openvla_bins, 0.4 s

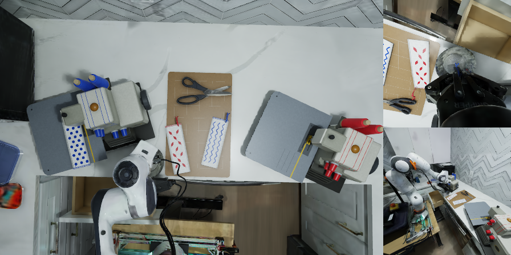R -175 132 1093, 0 3 100, -96 28 -1, 7. Camera 1147, 0 -3 -100

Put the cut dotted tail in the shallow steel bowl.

128 128 128 128 128 128 0
